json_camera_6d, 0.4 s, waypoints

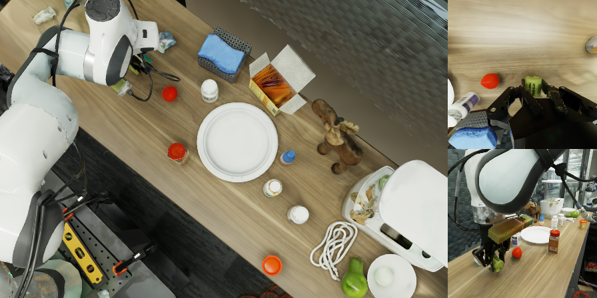R -237 -224 1213, -1 17 99, -77 -63 10, 40. Camera 1212, 0 -16 -99
{"arm": {"position": [-0.237, -0.224, 1.213], "rotation": [-0.641, 0.755, -0.134, -0.767, -0.633, 0.101], "gripper": 0.040}}

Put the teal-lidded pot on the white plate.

{"arm": {"position": [-0.302, -0.138, 1.199], "rotation": [-0.650, 0.745, -0.149, -0.760, -0.642, 0.104], "gripper": 0.000}}
